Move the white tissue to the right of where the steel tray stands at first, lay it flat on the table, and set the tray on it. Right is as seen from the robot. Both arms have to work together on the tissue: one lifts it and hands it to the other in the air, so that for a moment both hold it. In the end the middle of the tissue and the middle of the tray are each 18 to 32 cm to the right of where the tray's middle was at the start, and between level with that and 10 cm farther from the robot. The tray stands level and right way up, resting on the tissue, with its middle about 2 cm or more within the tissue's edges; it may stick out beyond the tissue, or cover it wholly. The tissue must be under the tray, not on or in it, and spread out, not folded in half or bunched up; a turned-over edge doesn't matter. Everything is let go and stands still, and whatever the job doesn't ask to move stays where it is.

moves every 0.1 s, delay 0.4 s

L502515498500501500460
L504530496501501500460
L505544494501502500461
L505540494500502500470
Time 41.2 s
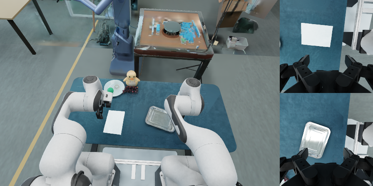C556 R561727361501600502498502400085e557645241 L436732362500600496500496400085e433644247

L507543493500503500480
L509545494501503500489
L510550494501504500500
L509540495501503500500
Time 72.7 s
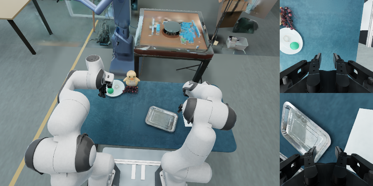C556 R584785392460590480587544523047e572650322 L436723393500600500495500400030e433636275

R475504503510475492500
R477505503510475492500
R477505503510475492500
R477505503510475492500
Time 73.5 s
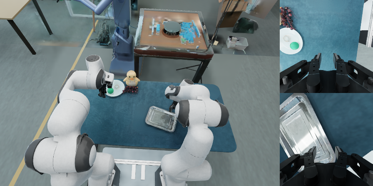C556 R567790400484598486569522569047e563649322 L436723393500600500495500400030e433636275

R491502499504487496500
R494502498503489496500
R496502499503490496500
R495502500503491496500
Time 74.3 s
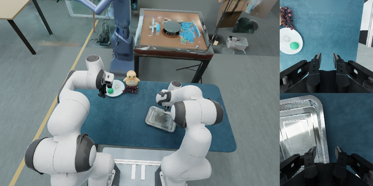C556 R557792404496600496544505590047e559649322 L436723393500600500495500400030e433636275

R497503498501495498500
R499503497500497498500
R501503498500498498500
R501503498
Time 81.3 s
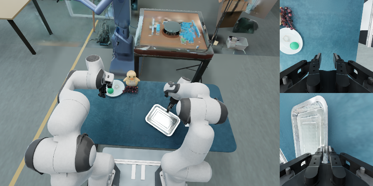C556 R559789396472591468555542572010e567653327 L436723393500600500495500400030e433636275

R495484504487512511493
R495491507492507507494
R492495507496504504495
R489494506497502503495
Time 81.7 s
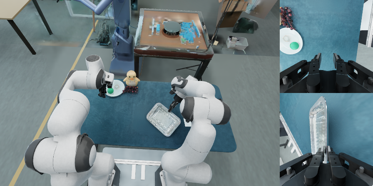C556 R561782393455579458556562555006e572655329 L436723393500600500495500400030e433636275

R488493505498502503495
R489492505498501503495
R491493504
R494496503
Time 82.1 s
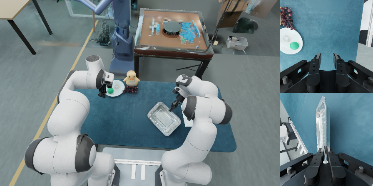C556 R562781393447573456556569546005e575658331 L436723393500600500495500400030e433636275

R498498502
hold
R502501499
R502501499
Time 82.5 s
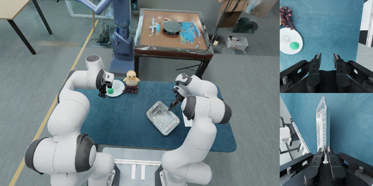C556 R560779394445571455555571545005e574658332 L436723393500600500495500400030e433636275

hold
hold
hold
hold
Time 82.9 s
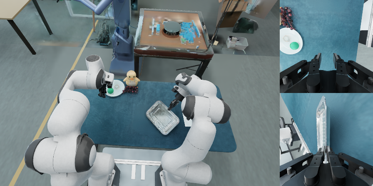C556 R559779394445570455555571544005e574658332 L436723393500600500495500400030e433636275

R513485500
R527471501
R541470502501504500495
R551474501502509499495
R555482499502512499495
R540489496501509500495
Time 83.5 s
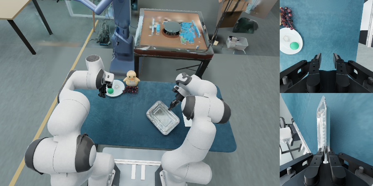C556 R560778394445570455555571544005e575658332 L436723393500600500495500400030e433636275

R537494497500509500495
R535496499501510501495
R540497501501512501495
R534498501501511501495
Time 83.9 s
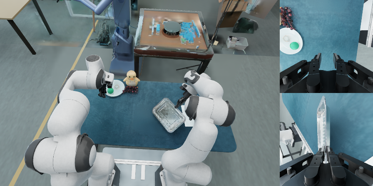C556 R574771396442571460559571539005e578657329 L436723393500600500495500400030e433636275

R538499501500512501495
R540500502500513501495
R544501503500514501495
R536501503499512500495
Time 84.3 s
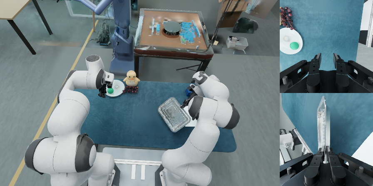C556 R585770395438571467563570533005e582657327 L436723393500600500495500400030e433636275

R538501504499512500495
R540501504499513500495
R544501505499515501495
R537501504499512501495
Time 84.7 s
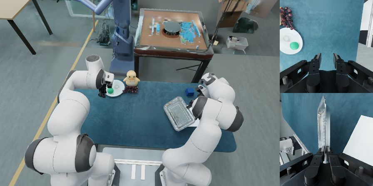C556 R597770395434571476566570526005e586658326 L436723393500600500495500400030e433636275

R538507504499510501495
R539513505499509501495
R533515506499508501495
R531524506499506501495
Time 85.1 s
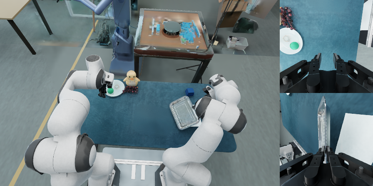C556 R609770395432571484569570518005e590660326 L436723393500600500495500400030e433636275

R529531506499503501495
R527537507
R526540507
R525541506
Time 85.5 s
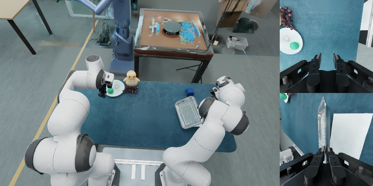C556 R619773395431571490570570512005e595664327 L436723393500600500495500400030e433636275

R523539505
R519532505
R517532504
R514530504
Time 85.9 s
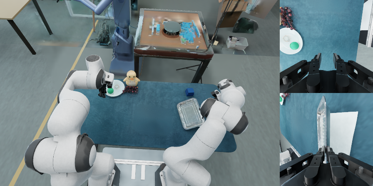C556 R625782396430571490570571509005e601671330 L436723393500600500495500400030e433636275

R512529503
R510524502
R509523502
R508522502
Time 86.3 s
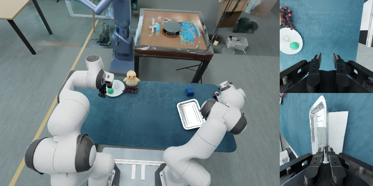C556 R629788397429570490569572509007e604678333 L436723393500600500495500400030e433636275

R508522502
R508523502
R508523502
R508523502
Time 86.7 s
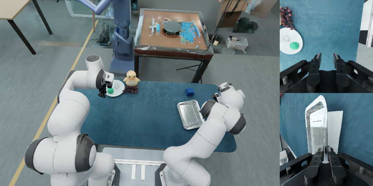C556 R631792397429569490569572509008e606682334 L436723393500600500495500400030e433636275

R508521502
R507518502
R507516502
R506514502
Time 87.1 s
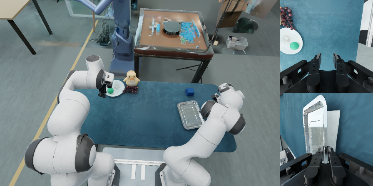C556 R631795397429569489569572509009e606684334 L436723393500600500495500400030e433636275

R506513502
R506513502
R506512501
R506510501
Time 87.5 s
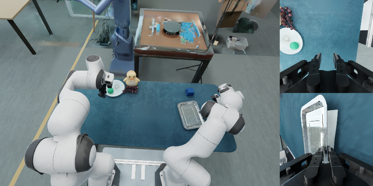C556 R631796397428569489568572509009e607685335 L436723393500600500495500400030e433636275

R505506500
R505502500
R504500500
R504499499
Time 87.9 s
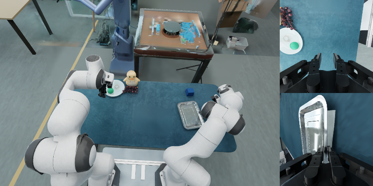C556 R632799398429569490569572509009e608686335 L436723393500600500495500400030e433636275

R503499499
R501499498
R501499498
R500500498
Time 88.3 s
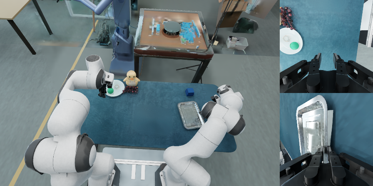C556 R632800398429570491570571510010e608686335 L436723393500600500495500400030e433636275

R500500498
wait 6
R499499498499500500529
R499499498499500500529
R499498499499500500527
R496496501500501501518
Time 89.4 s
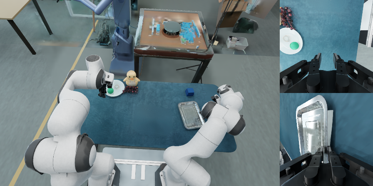C556 R633800398430571491570571510010e608686334 L436723393500600500495500400030e433636275

R505489503500501501509
R513481504
R518469505
R521460506
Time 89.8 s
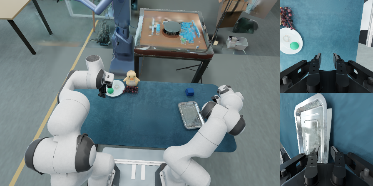C556 R634800397430571490570570510033e608687334 L436723393500600500495500400030e433636275

R517448505
R512439505499501503500
R507432505498501502500
R504428504498501502500
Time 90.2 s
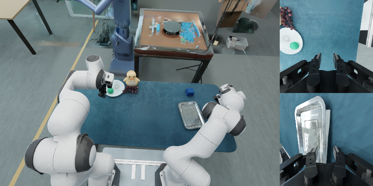C556 R638797398432572491571569511038e609686334 L436723393500600500495500400030e433636275

R499445503497502502500
R496463501497502502500
R493480500497502503500
R492490499497502503500
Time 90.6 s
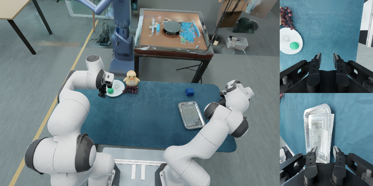C556 R644783399431572491571569512038e610684331 L436723393500600500495500400030e433636275

R491492499497502503500
R492492499497502503500
R493493500498501503500
R495494502
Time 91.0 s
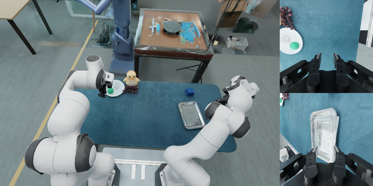C556 R646773399432573491572568512038e609681330 L436723393500600500495500400030e433636275

R497495503
R499496503
R500497502
R501498501
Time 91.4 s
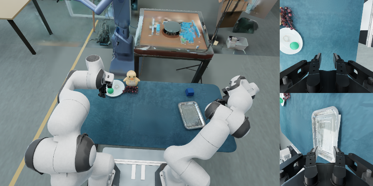C556 R644773398431571490571570510038e609681330 L436723393500600500495500400030e433636275

hold
hold
hold
hold
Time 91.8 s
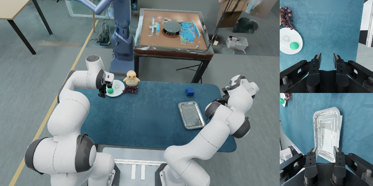C556 R644772399430571490570571509038e610681330 L436723393500600500495500400030e433636275

hold
hold
hold
hold
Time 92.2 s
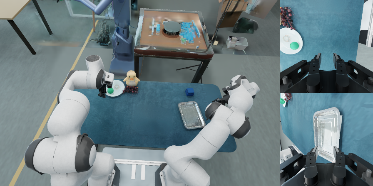C556 R644771399430571490570571509038e610681330 L436723393500600500495500400030e433636275

hold
hold
hold
hold
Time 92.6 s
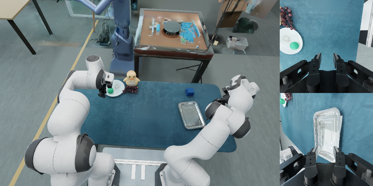C556 R644771399430571490570571510038e610681330 L436723393500600500495500400030e433636275

hold
hold
hold
hold
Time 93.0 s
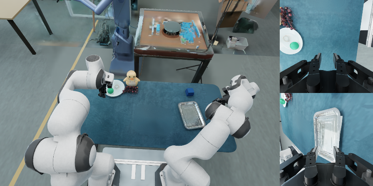C556 R644771399430571490570571510038e610681330 L436723393500600500495500400030e433636275

done
